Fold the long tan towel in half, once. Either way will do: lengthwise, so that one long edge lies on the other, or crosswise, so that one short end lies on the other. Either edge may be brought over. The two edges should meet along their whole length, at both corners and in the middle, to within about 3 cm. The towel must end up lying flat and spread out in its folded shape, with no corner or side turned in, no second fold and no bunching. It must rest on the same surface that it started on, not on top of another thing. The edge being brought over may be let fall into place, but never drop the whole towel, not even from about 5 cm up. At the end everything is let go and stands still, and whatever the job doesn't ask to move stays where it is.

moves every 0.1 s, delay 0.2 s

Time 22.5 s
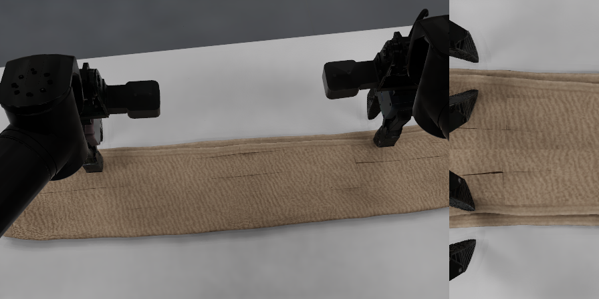C561 R568709373499599511490489599040e575614285 L445709361499599515511515402039e431618272

R502498498499499499500 L502500491496500499500e496495502
L500499495
R501499500500499499460 L500499498499500501460
R501499501500500500460 L500499500500500501460
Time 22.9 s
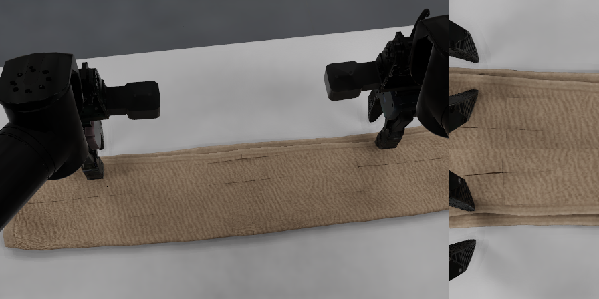C561 R568709372499600509489491599040e575614285 L445709357500599510512510401039e430617272

R501499502500500500469 L500499502501500501469
R501501498499500500487 L501502497499500500487
R502500499500500499492 L501502498499500500492
R502500500500500499492 L500501498499500500492
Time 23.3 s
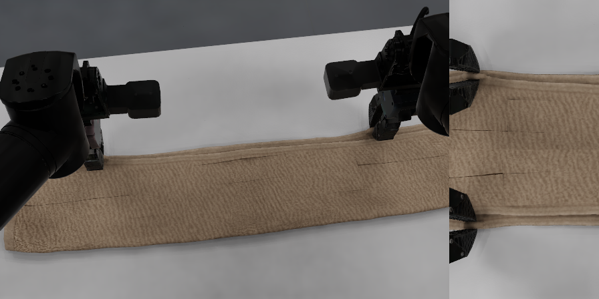C561 R568709372498600509488491599009e575614286 L445708358499599510512510401009e430617272

R501500500500500500492 L500501498500500500492
hold
hold
hold
